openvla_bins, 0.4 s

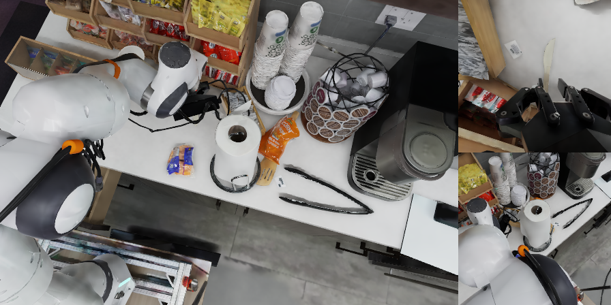R -130 -180 1005, -2 12 99, -96 28 -6, 37. Camera 1177, 0 -27 -96

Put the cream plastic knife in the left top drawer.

128 128 127 128 127 128 105
